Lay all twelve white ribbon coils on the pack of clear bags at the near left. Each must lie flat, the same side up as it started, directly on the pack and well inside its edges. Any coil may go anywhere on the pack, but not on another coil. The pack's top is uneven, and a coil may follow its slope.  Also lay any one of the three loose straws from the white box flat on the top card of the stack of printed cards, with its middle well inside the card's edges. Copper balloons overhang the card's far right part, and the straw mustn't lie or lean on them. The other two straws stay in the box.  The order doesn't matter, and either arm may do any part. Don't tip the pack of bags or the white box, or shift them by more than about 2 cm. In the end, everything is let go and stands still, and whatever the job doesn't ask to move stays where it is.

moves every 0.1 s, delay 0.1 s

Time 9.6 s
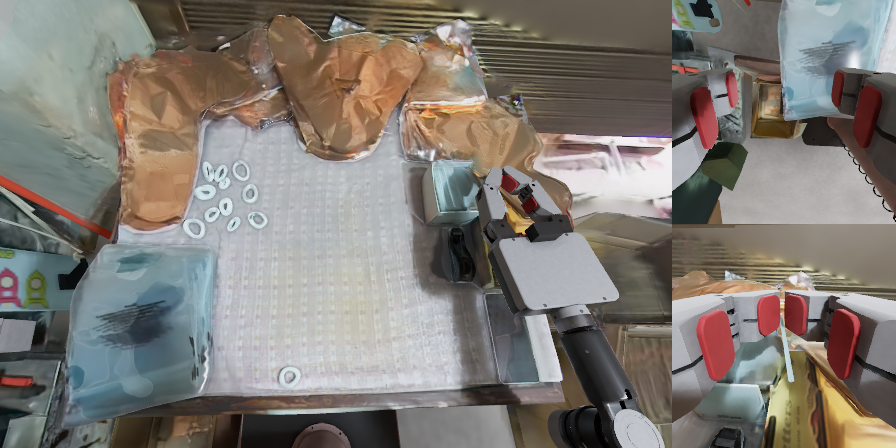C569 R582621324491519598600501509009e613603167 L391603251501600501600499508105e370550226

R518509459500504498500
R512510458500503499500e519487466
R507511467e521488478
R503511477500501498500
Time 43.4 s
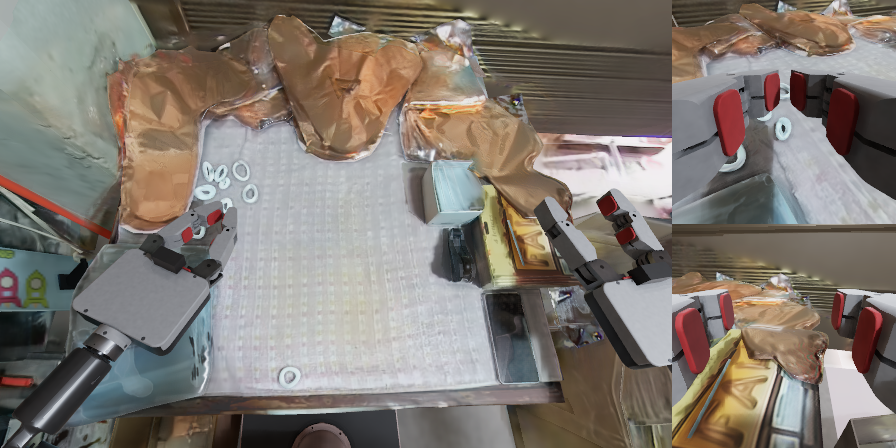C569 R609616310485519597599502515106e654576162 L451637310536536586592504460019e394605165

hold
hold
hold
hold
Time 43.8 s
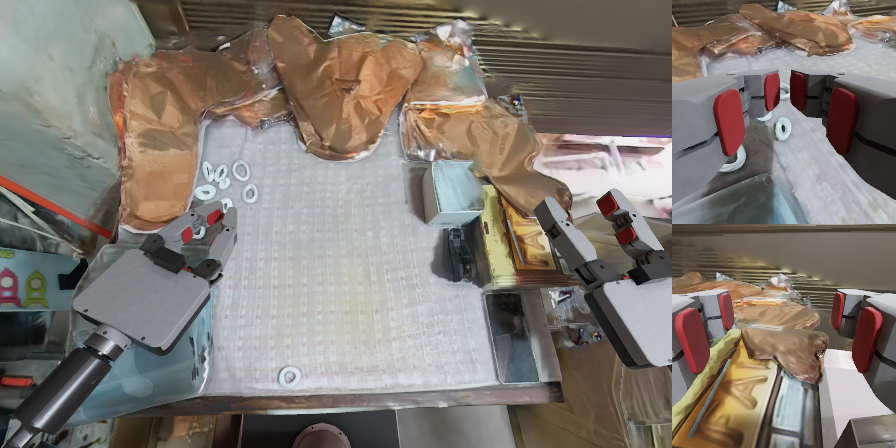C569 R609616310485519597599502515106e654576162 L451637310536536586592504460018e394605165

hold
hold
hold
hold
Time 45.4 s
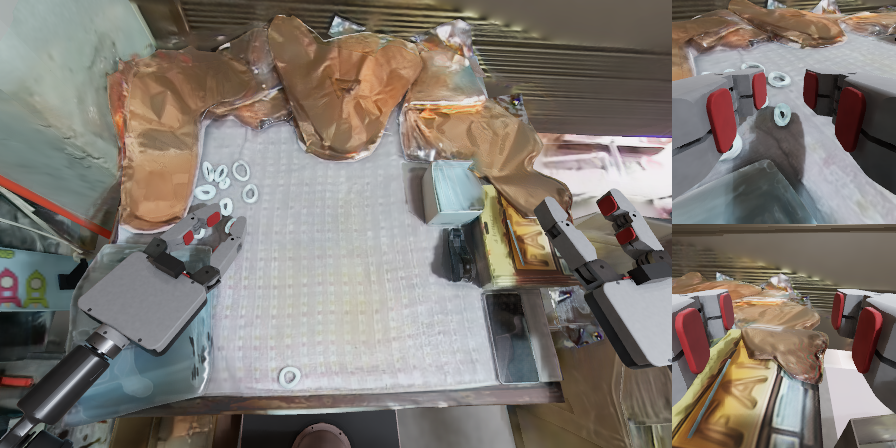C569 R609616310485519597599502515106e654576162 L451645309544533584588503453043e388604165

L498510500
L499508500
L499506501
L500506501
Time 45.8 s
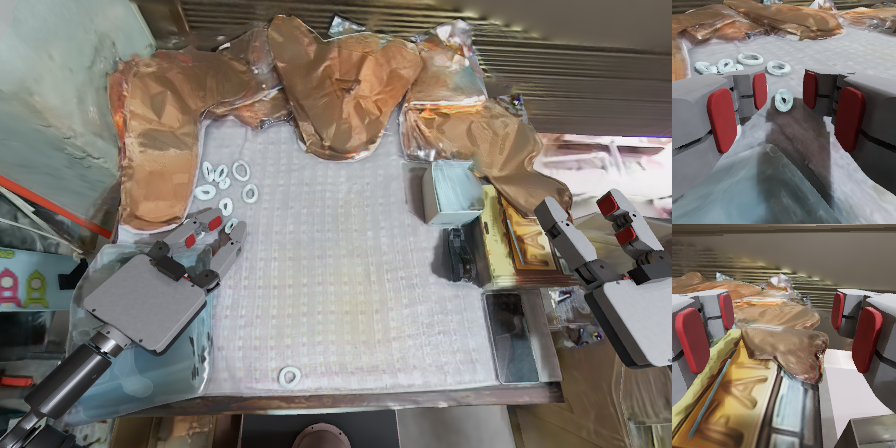C569 R609616310485519597599502515106e654576162 L450648309545533583587503451043e388604166

L500503500
hold
L500500500500500500476
L500500500500500500476
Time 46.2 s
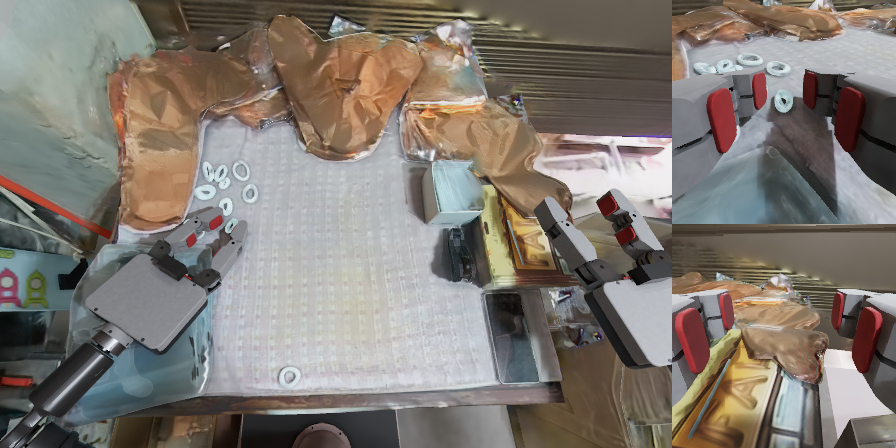C569 R609616310485519597599502515106e654576162 L450648309545532583587503451022e389604166

hold
L500500500501500500505
hold
hold
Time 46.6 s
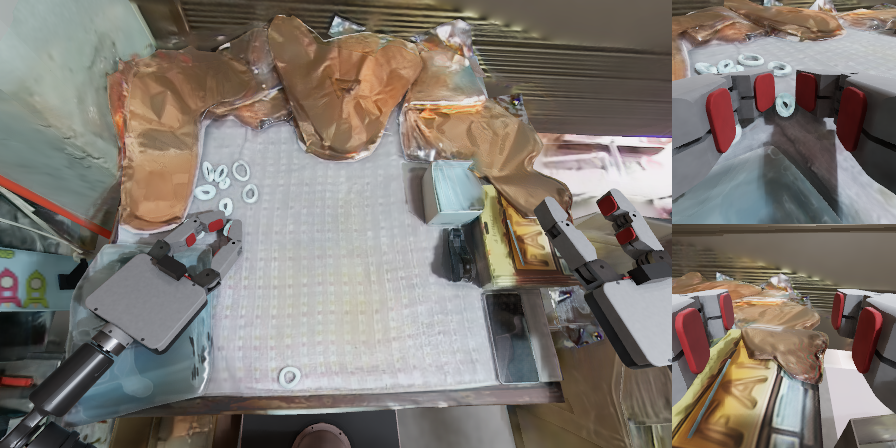C569 R609616310485519597599502515106e654576162 L450648310545532584587503452019e389604166

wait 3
L500496500
L500493500
L500484500
L500477500
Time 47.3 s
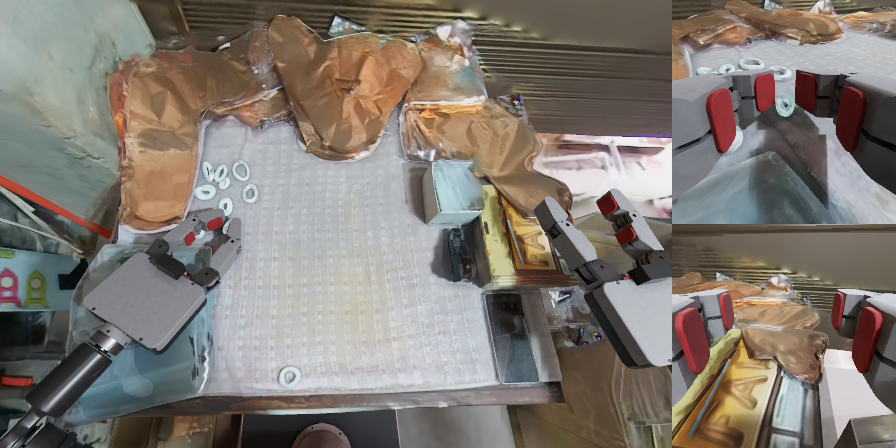C569 R609616310485519597599502515106e654576162 L450645310545531584588503452019e387604166

L501477499
L501480499
L501490500
L500497500
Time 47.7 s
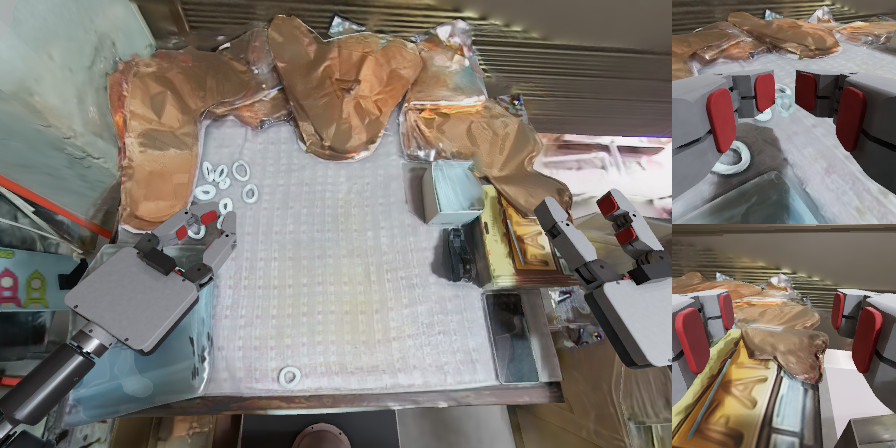C569 R609616310485519597599502515106e654576162 L450637310545531584587504452019e383603166

hold
hold
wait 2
L498500495499501501500
L496500490499502501500
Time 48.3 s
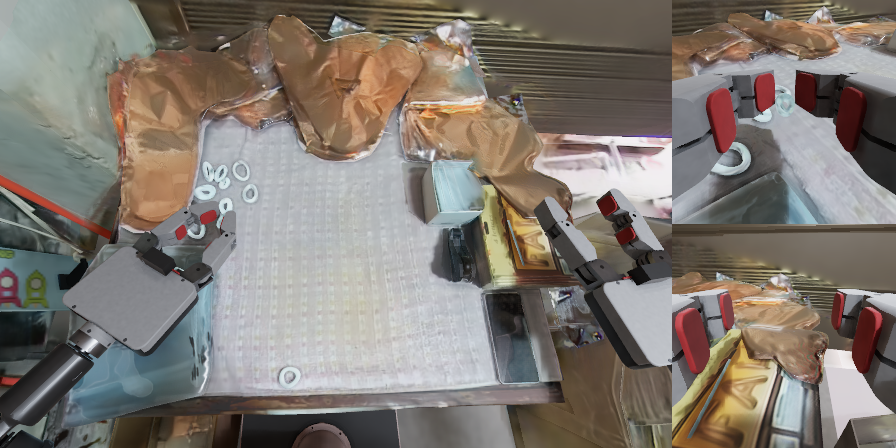C569 R609616310485519597599502515106e654576162 L450637309545532583587504451019e380602165

L490499479500504502500
L485500469500506504500
L480501459500508505500
L478500453500509505500
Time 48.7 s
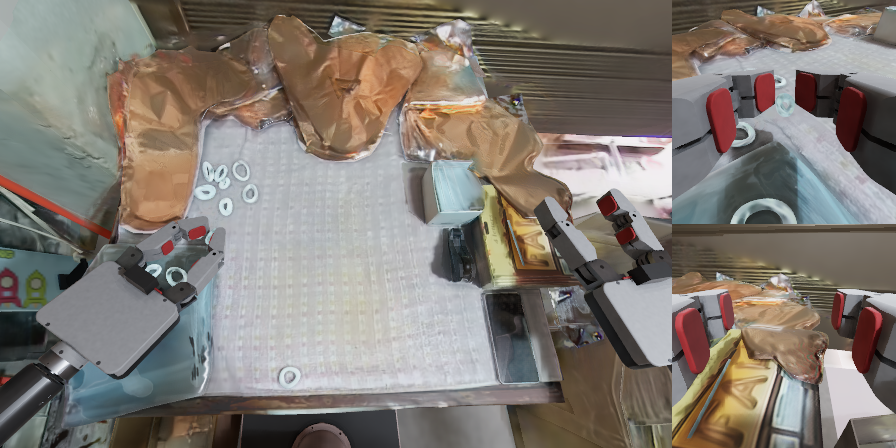C569 R609616310485519597599502515106e654576162 L444636297550534579583508444019e368595159

L476501450499508506500
L476501451499508506500
L480501457500508504500
L482501464500506504500
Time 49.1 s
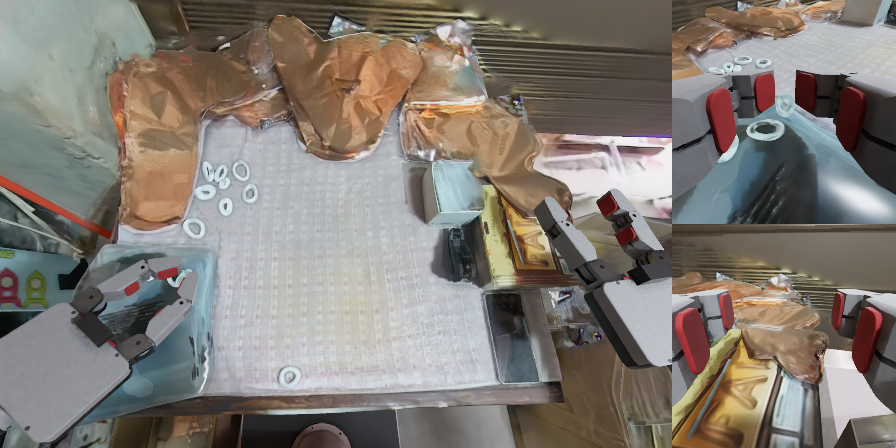C569 R609616310485519597599502515106e654576162 L436636277557538573575512435019e354583149

L488505477500504503500
L494509487
L497510495
L499510498
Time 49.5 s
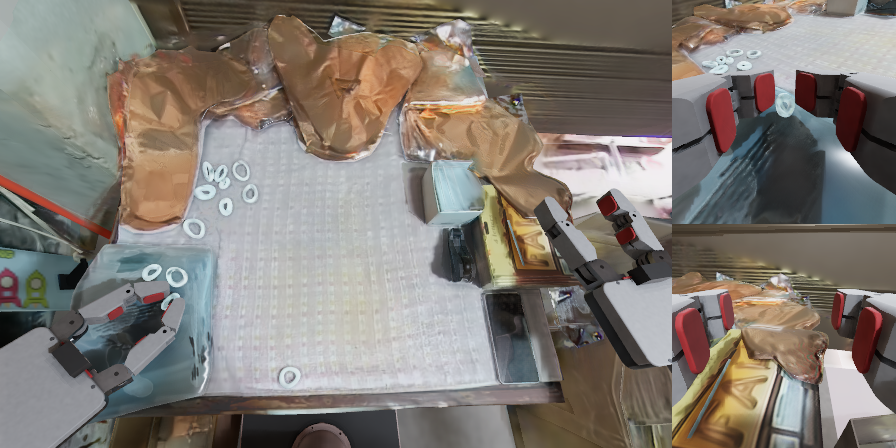C569 R609616310485519597599502515106e654576162 L433639270559540570572514432019e351578144

L499506500
hold
hold
hold
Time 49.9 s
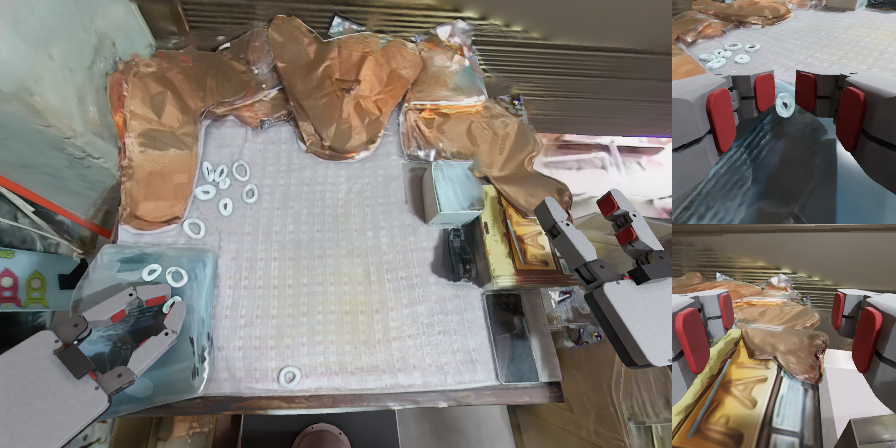C569 R609616310485519597599502515106e654576162 L433641269559540570572514432019e352578144

hold
L500499500500500501516
L500498500500500501516
L501494500500500500505
L500492500
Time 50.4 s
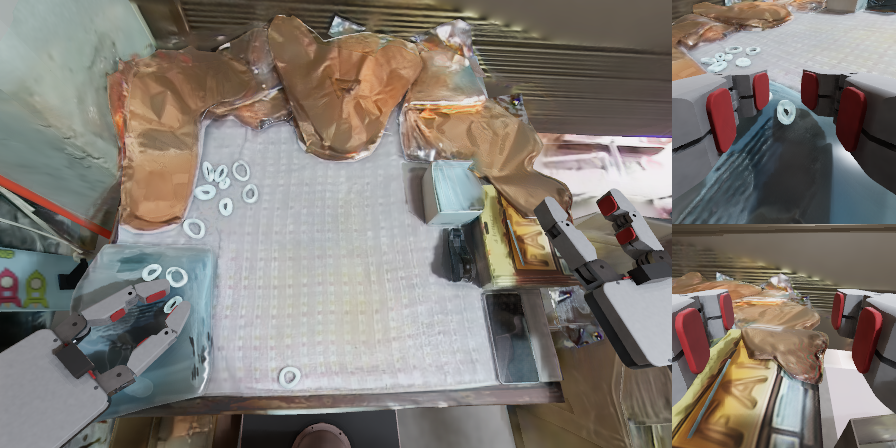C569 R609616310485519597599502515106e654576162 L433639270559540570572515432032e351578144

L502489504
L504486508500499499500
L511493521500496498540
L516500534500494498540
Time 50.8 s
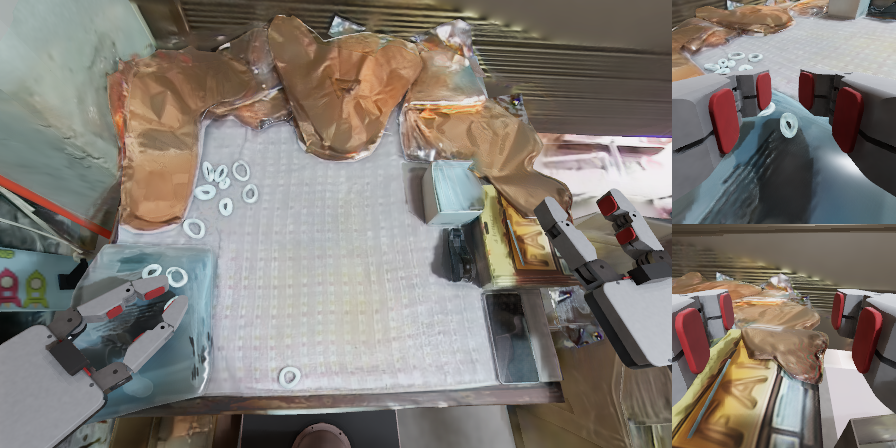C569 R609616310485519597599502515106e654576162 L435635274557540572574514434058e352581148

L524500546500493497540
L527500554500491496533
L530498558501490495516
L530499558501490495500
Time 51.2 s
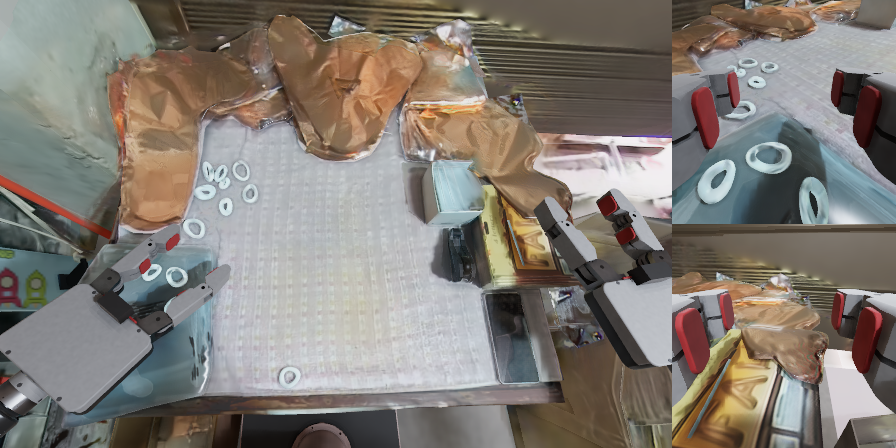C569 R609616310485519597599502515106e654576162 L444637296549537579582509444105e366594160

L529499558501491496500e559526535
L529500557501491496500e565519534
L525500550501491496500
L521499543501492496500
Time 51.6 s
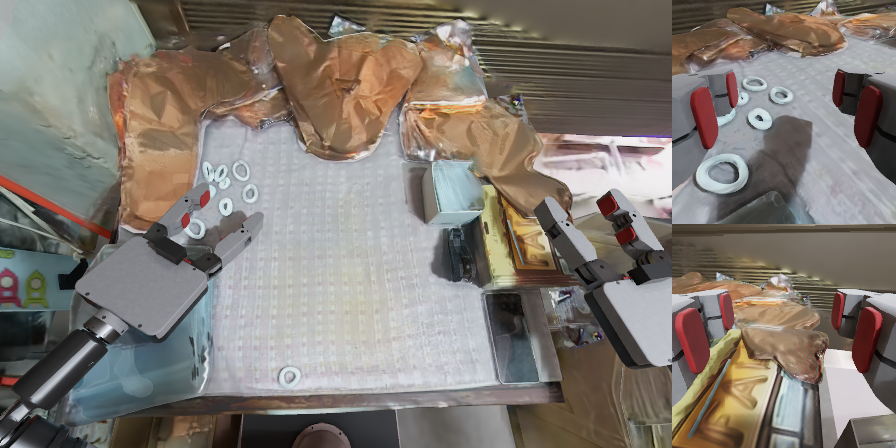C569 R609616310485519597599502515106e654576162 L454639319540534585590506456106e390603173

L513499529500495497500
L508499518500497499500
L502500508
hold
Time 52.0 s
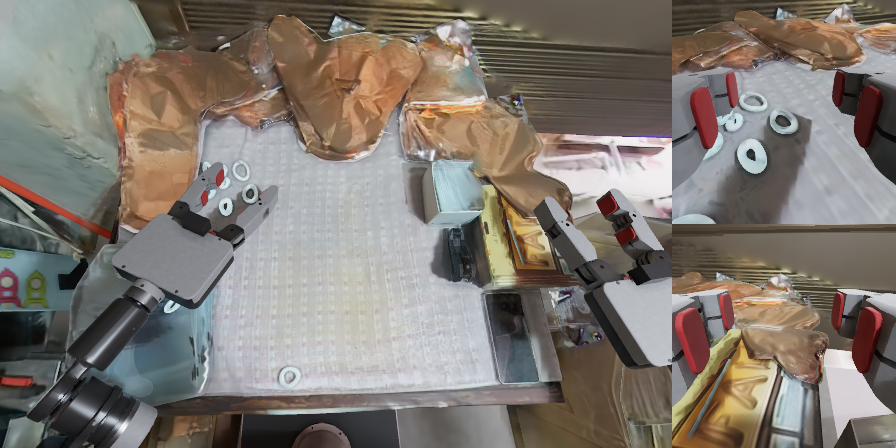C569 R609616310485519597599502515106e654576162 L459639328537533587592504460106e404604179

hold
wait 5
L500506501500501499460
L500512501500501499460
L498517501500501500494
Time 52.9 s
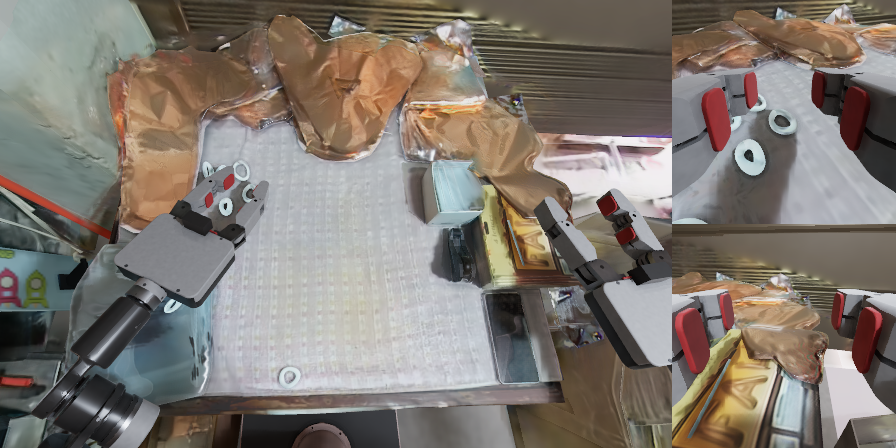C569 R609616310485519597599502515106e654576162 L458642328537532587591503460066e404604180

L499518500500502500492
L499514500
L499509501
L500507501
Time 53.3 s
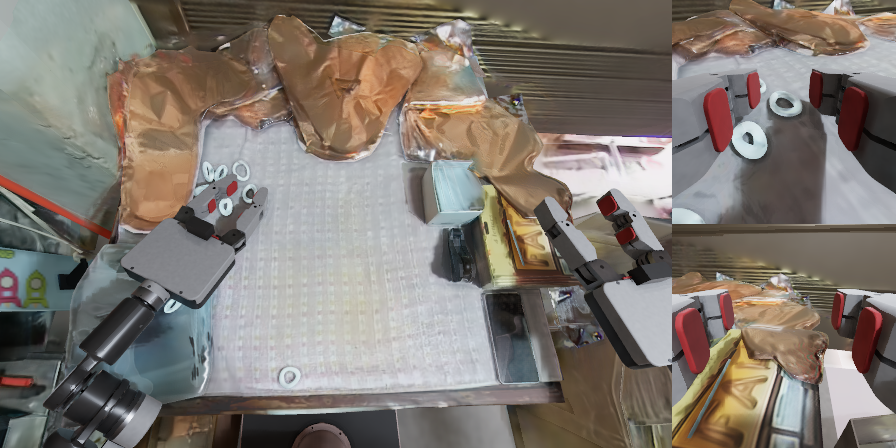C569 R609616310485519597599502515106e654576162 L458647328539532586591503458057e406603180

L500507500
L500504500
hold
L500500500500500500474
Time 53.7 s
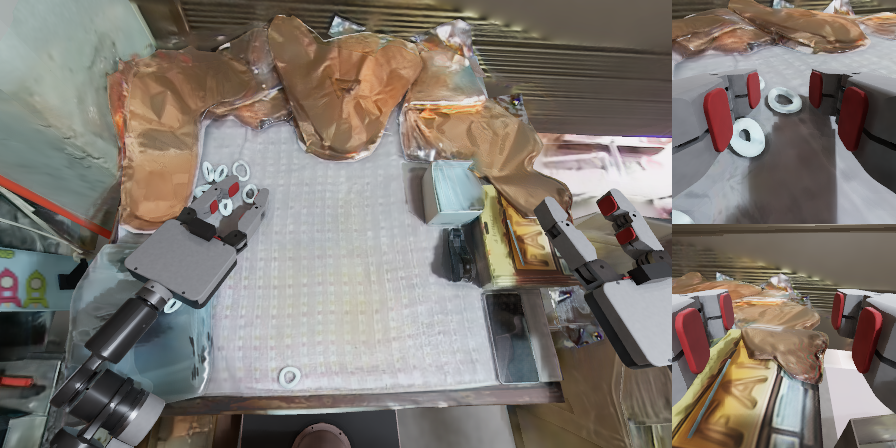C569 R609616310485519597599502515106e654576162 L458648328539532586591503458058e407603181

L500500500500500500474
hold
L500500500500500500507
hold
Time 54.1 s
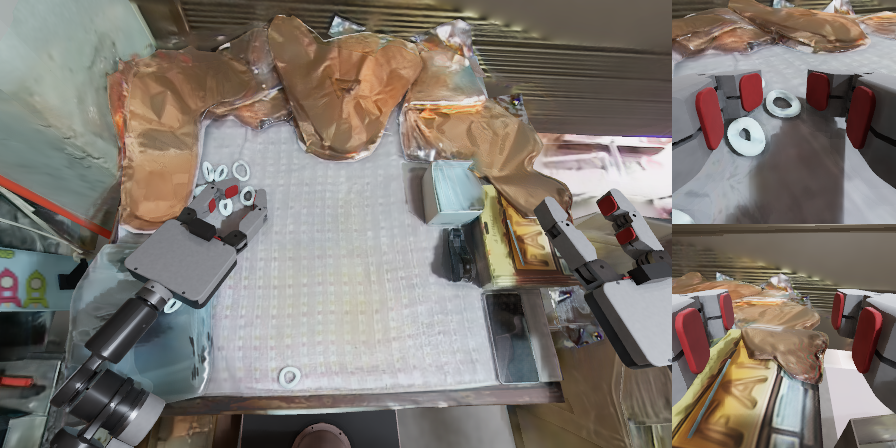C569 R609616310485519597599502515106e654576162 L458648328539532586591503458031e407603181

hold
L500500500500500500506
hold
hold
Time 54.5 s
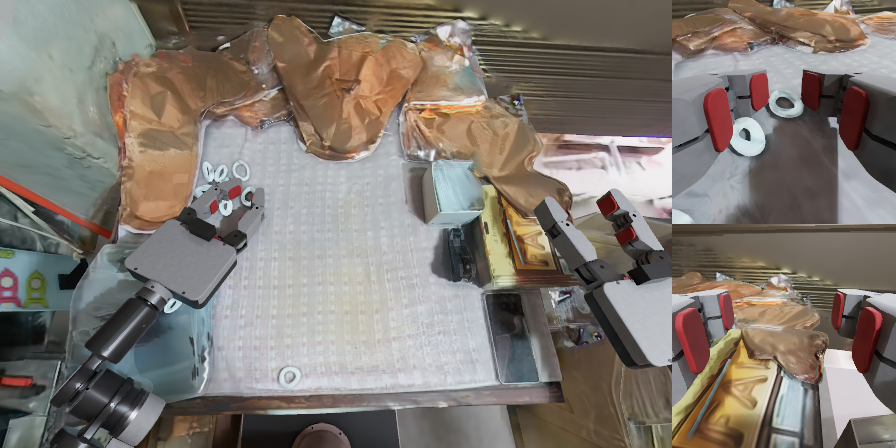C569 R609616310485519597599502515106e654576162 L458648328539532586591503458031e407603181

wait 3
L500496500
L500492500
L500484499
L500477499
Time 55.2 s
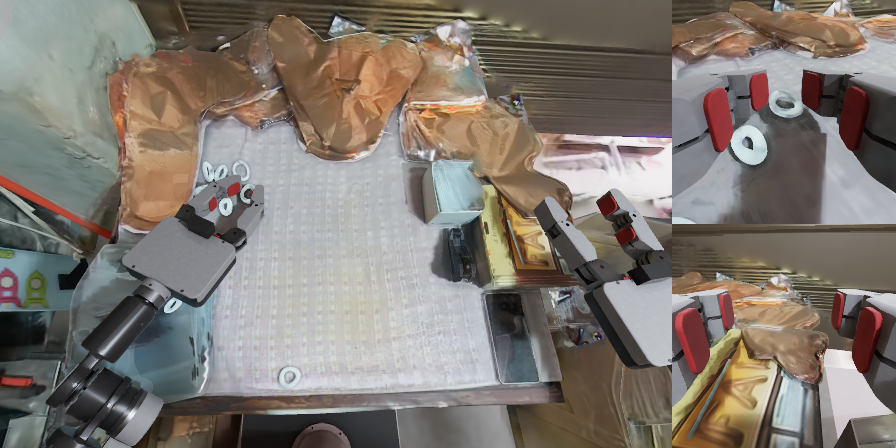C569 R609616310485519597599502515106e654576162 L458644329539532587591504458031e404603181

L501477499
L501480500
L501490500
L501498499
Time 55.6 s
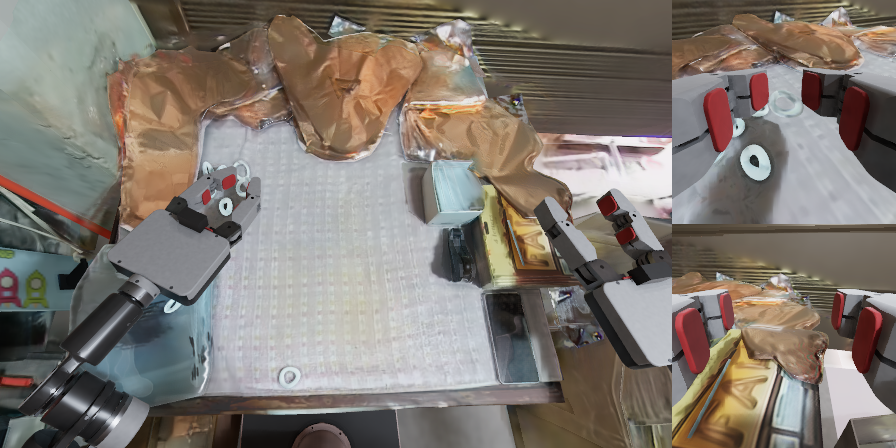C569 R609616310485519597599502515106e654576162 L458636328539531587591504458031e399603181

hold
hold
L496500497501501500500
L491499493
L480500484502503499500
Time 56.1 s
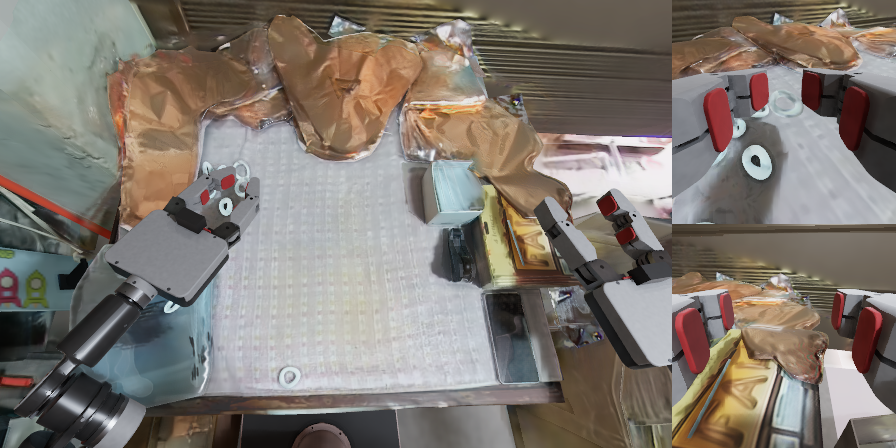C569 R609616310485519597599502515106e654576162 L456636327539531587590504457031e394603179

L472499477503505498500
L462502470502506499500
L458501467502507499500
L455502465500507501500
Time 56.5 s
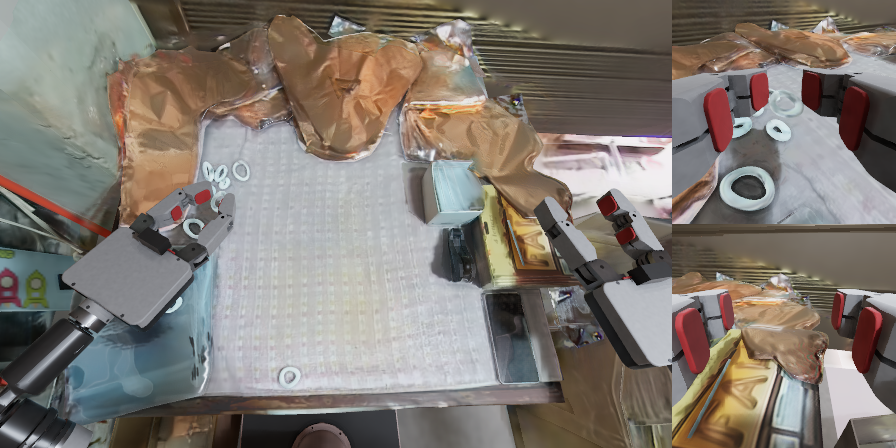C569 R609616310485519597599502515106e654576162 L443636315548526584586504449030e377599171

L455501465498507502500
L457500465498507503500
L456500466497507503500
L456500466497507503500
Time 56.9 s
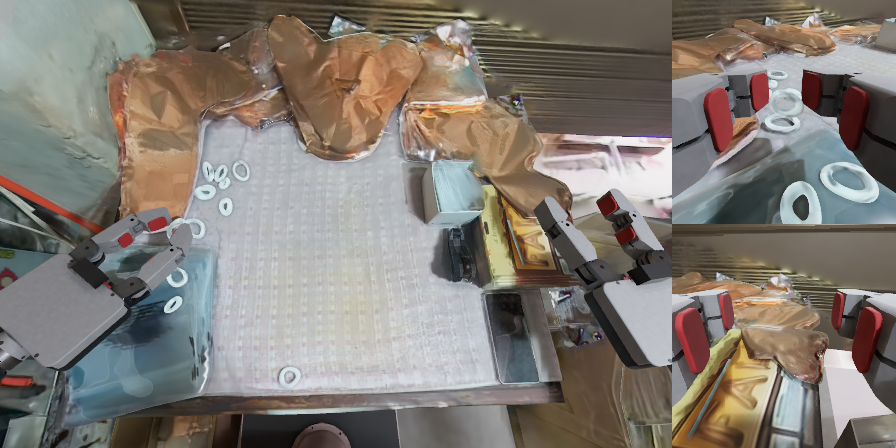C569 R609616310485519597599502515106e654576162 L425635299556530577580504441030e356587163

L456501466497507503500
L462501469497506503500
L466501474498505503500
L478505483499504502500
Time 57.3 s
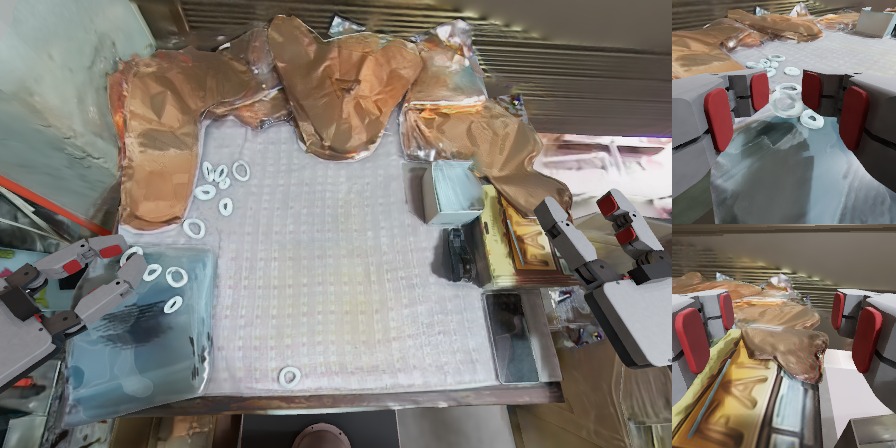C569 R609616310485519597599502515106e654576162 L410634286562534571574504433030e345574159

L487509490e494490503
L495509496e498497503
L499511498
L500506500
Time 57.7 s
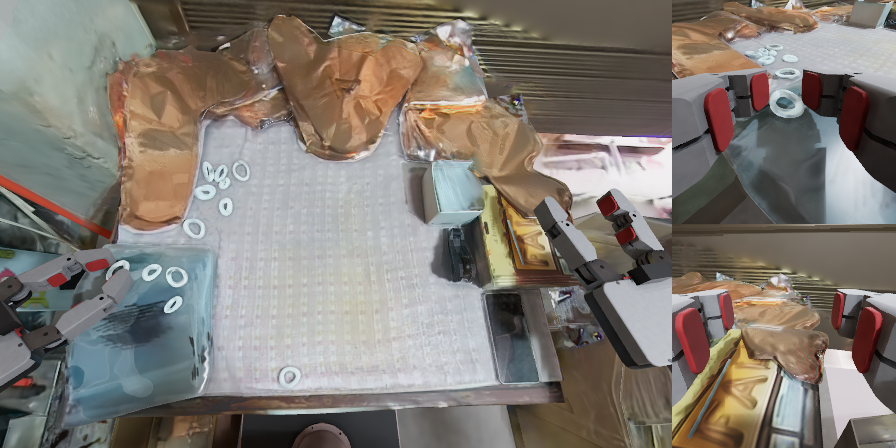C569 R609616310485519597599502515106e654576162 L406639283563536569573504432030e343571159

hold
hold
hold
L500499500499500500519
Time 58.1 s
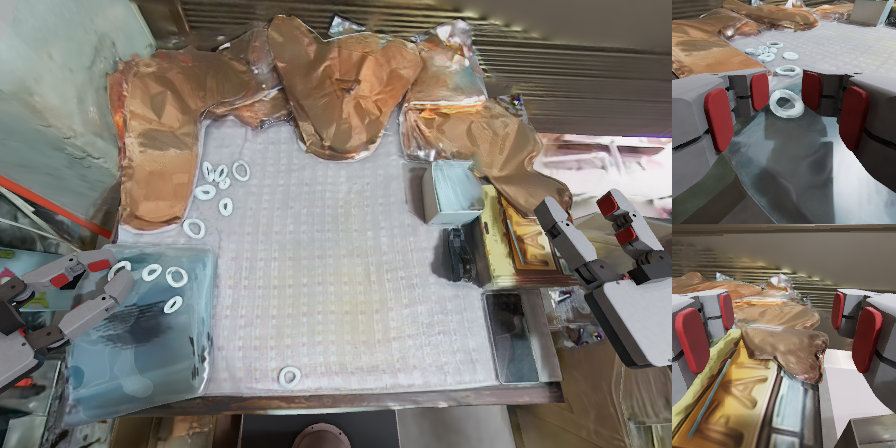C569 R609616310485519597599502515106e654576162 L406639283563536569573504432030e343571159

L500498500499500500519
L500494499500500500506
L500490500
L505489504500499500540
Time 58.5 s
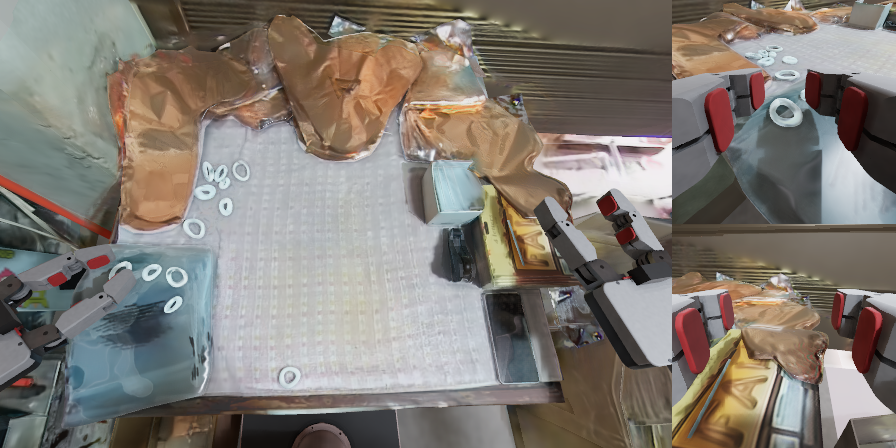C569 R609616310485519597599502515106e654576162 L407636283563535569573504432049e343571159

L510489508500497500540
L522495518500494500533
L532502527500491499519
L543501536501488498507
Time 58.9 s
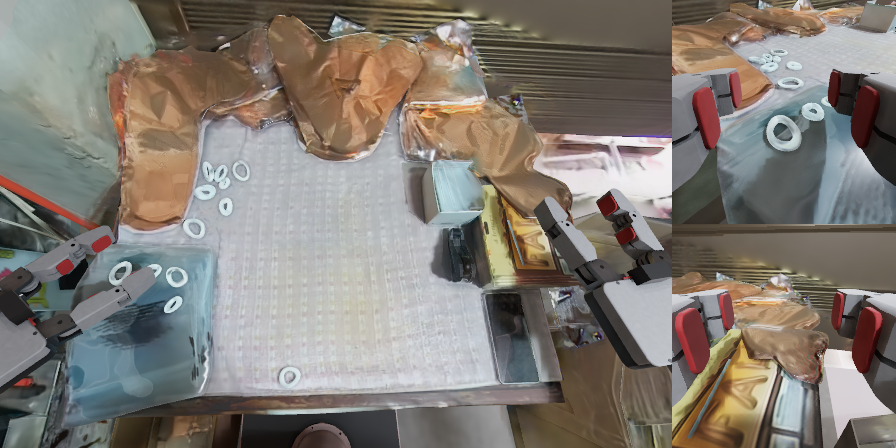C569 R609616310485519597599502515106e654576162 L414635291556536575579504439105e349578159

L550503541501486498500
L554501543502485498500
L554501543502485497500
L546500538501487497500
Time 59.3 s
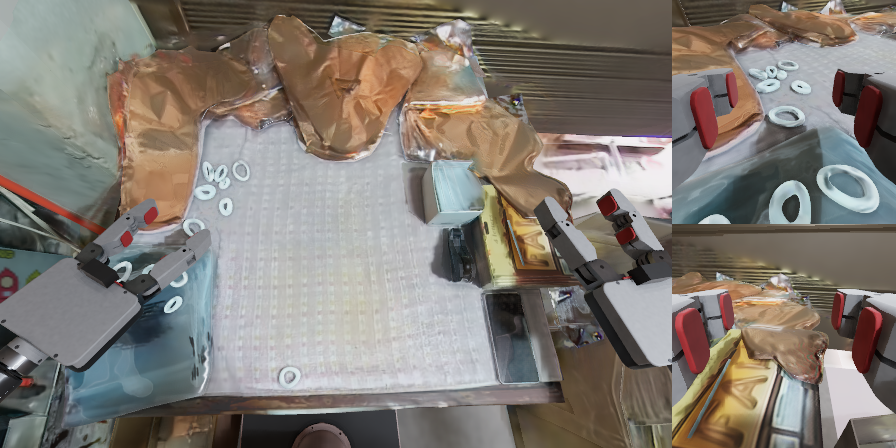C569 R609616310485519597599502515106e654576162 L434638309539533586590505457106e374597163

L539500532500489498500
L526501522500492499500
L516500513500495498500e546501503
L505500506
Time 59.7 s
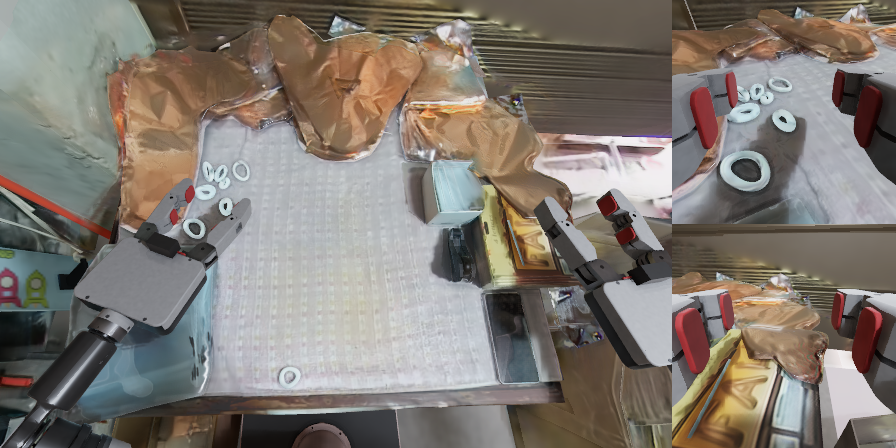C569 R609616310485519597599502515106e654576162 L446638319529533590595504468106e401605167

hold
hold
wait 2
L498507500500500500460
L498514501501500500460
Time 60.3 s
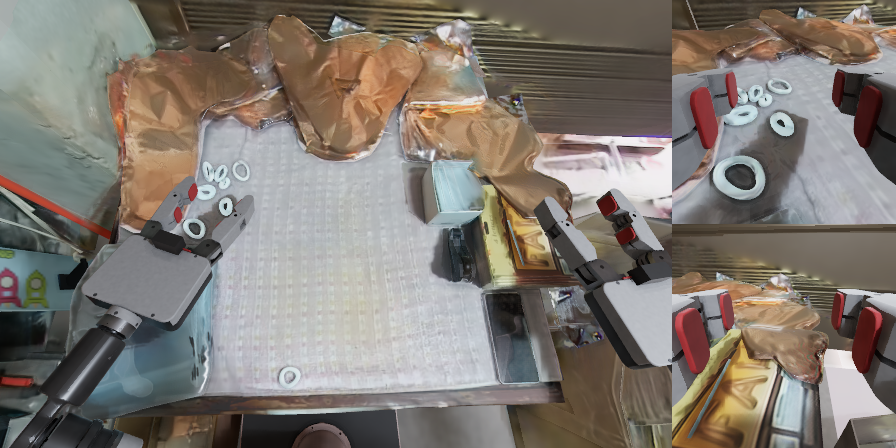C569 R609616310485519597599502515106e654576162 L446640320529533590595503469065e407605167

L498518501501499501485
L498520500500499500486
L499515500
L499510501
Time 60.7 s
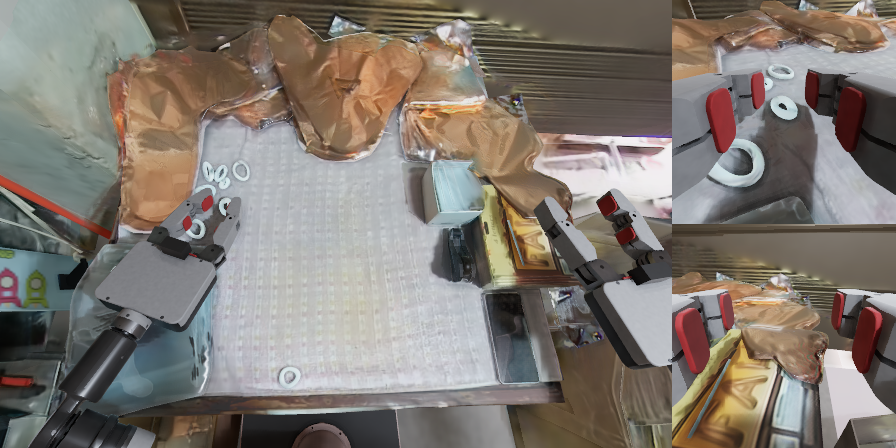C569 R609616310485519597599502515106e654576162 L445647320528532590595503469049e411604167

L500507501
L499507500
L499504500
hold
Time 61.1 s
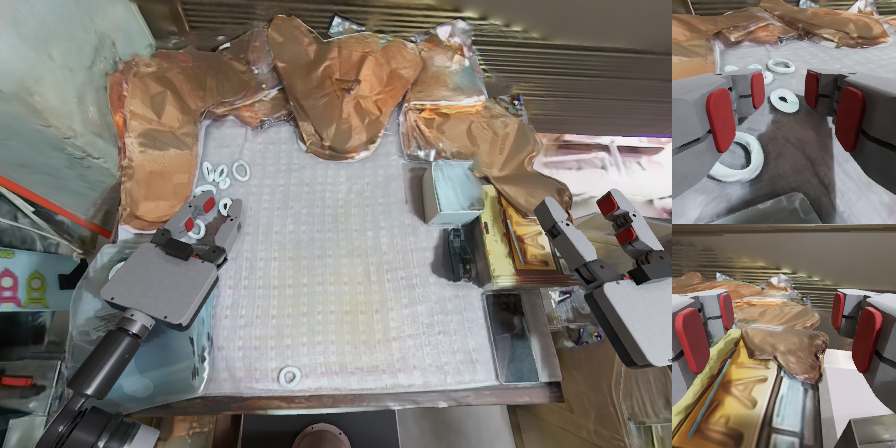C569 R609616310485519597599502515106e654576162 L445648320528531591595503469049e412604168

L500500500500500501478
L500500500500500501478
L500500500
hold
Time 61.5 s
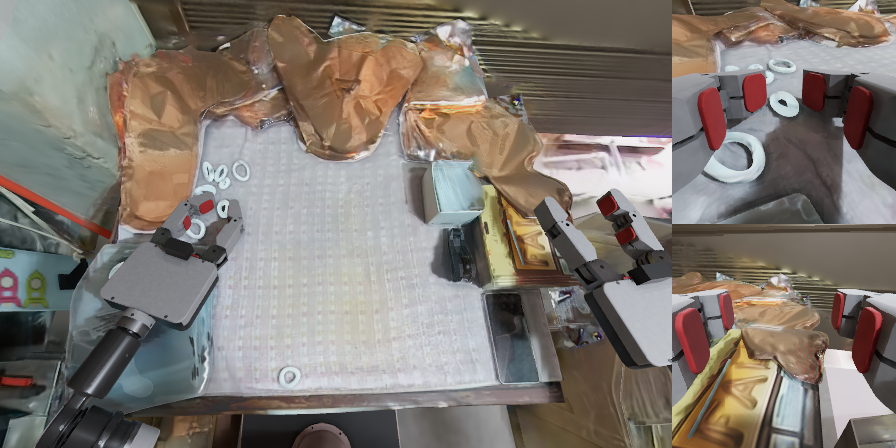C569 R609616310485519597599502515106e654576162 L445648321528531591595504469023e413604168

hold
hold
hold
hold
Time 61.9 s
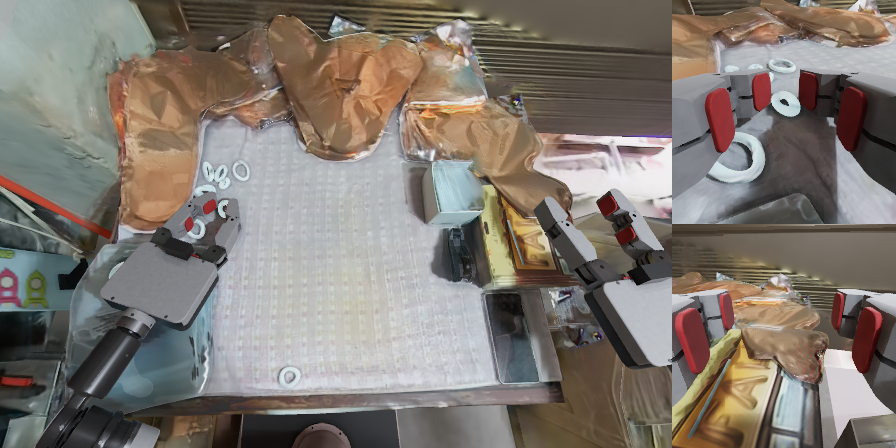C569 R609616310485519597599502515106e654576162 L445648321528531591595504469025e413604168

hold
L500497500
L500493499
L500483499
L500476500
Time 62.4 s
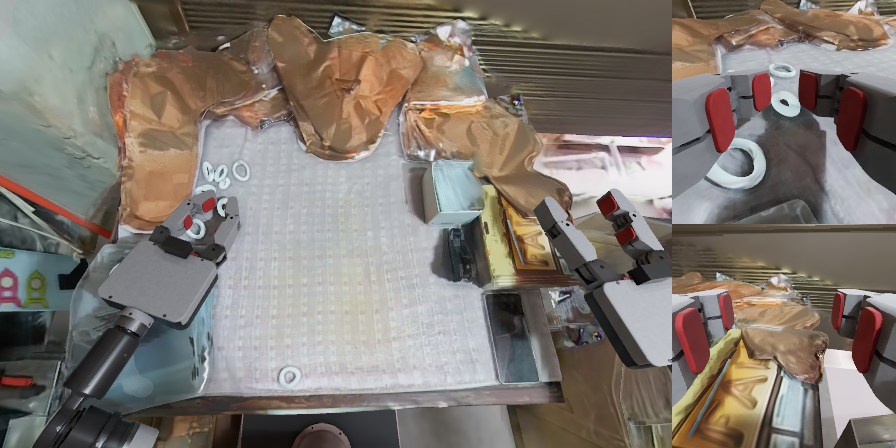C569 R609616310485519597599502515106e654576162 L445645321528532591595504470025e411604168

L502477500
L502481499
L501489499
L501496500
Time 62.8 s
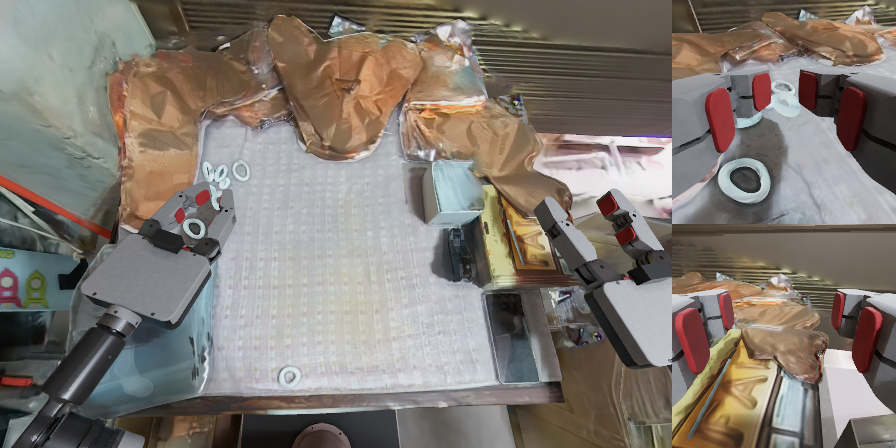C569 R609616310485519597599502515106e654576162 L445636321528531591595505469025e407605167

hold
hold
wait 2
L497499495500501500500
L495499490501503499500
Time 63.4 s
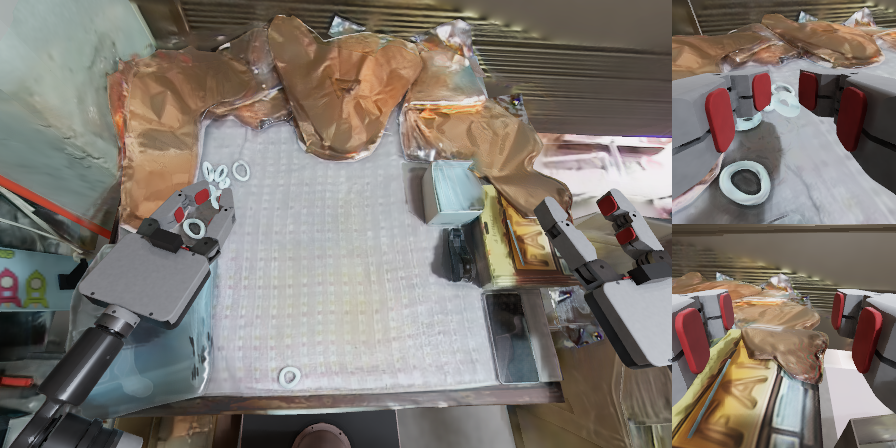C569 R609616310485519597599502515106e654576162 L445637320528531591595504469025e402605166

L489498478502507500500
L483496469503509500500
L478496459504512500500
L474497452504514500500
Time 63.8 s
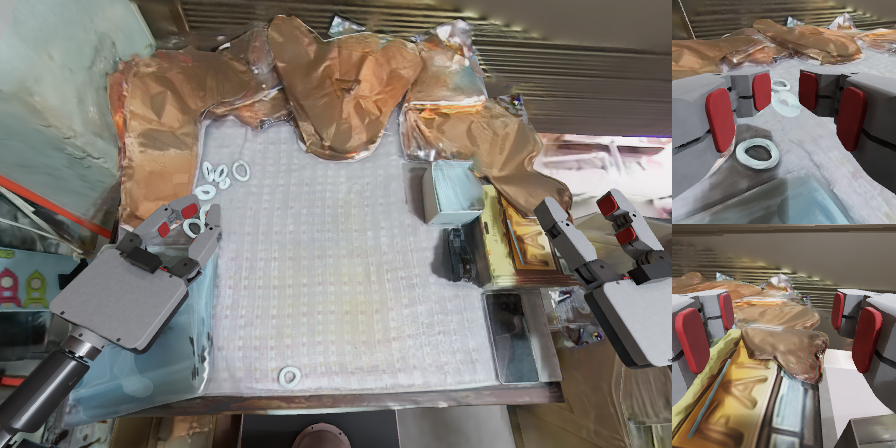C569 R609616310485519597599502515106e654576162 L439635307541527587590505457025e384601159

L471500450502514501500
L472501450501514502500
L472503450500515503500
L472505451499515503500
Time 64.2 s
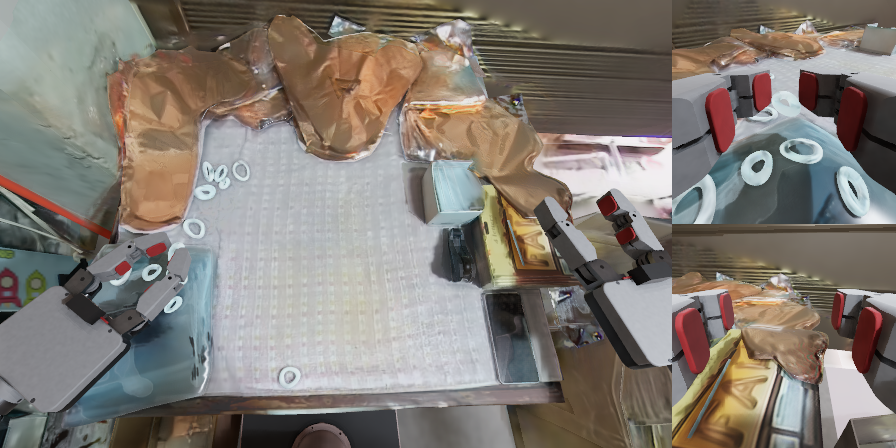C569 R609616310485519597599502515106e654576162 L429634286558525577578507438025e360588150

L475505457498512503500
L478504463498510504500
L487506476499507503500
L492510487499504502500
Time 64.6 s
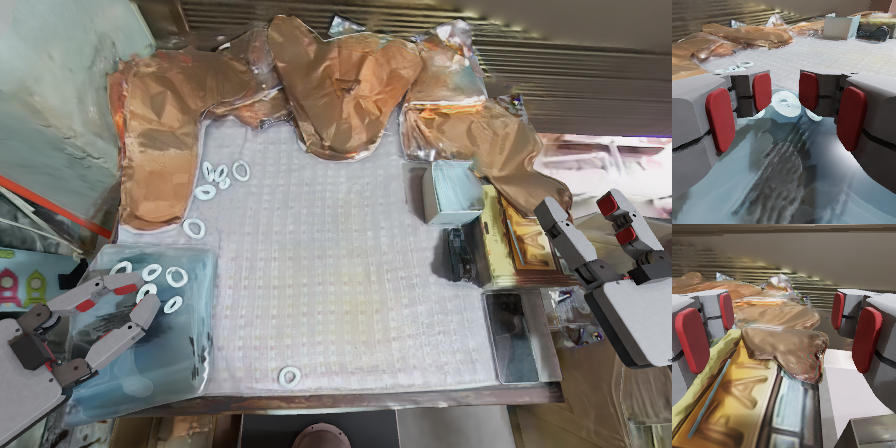C569 R609616310485519597599502515106e654576162 L422635270568529567568509427025e348576149

L496510494
L499510498
L500506500
hold
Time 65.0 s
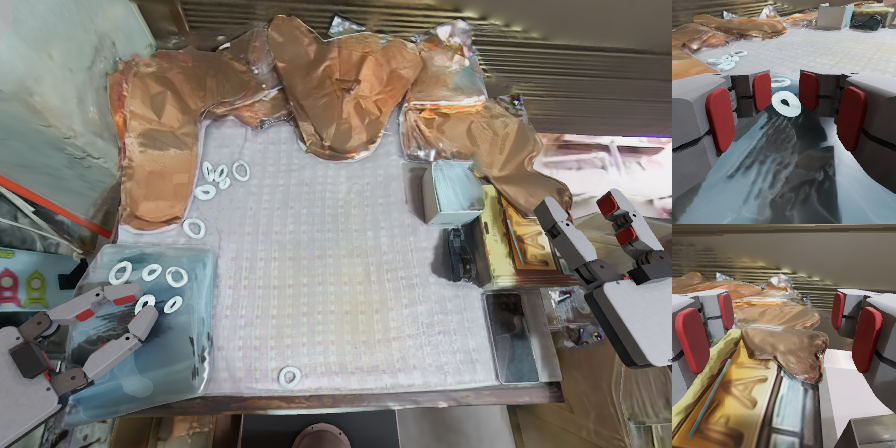C569 R609616310485519597599502515106e654576162 L420640268569531566567508426025e348575150

hold
hold
hold
L500499500501500500518
L500499500500500500518
